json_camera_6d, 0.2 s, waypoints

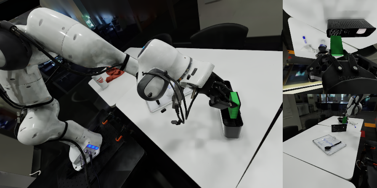R 311 17 394, 88 44 19, 26 -77 59, 52. Camera 620, -42 -66 -63
{"arm": {"position": [0.311, 0.017, 0.394], "rotation": [-0.402, 0.467, 0.788, 0.259, -0.767, 0.587], "gripper": 0.052}}

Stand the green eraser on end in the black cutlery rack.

{"arm": {"position": [0.318, 0.015, 0.394], "rotation": [-0.399, 0.501, 0.768, 0.248, -0.748, 0.616], "gripper": 0.012}}
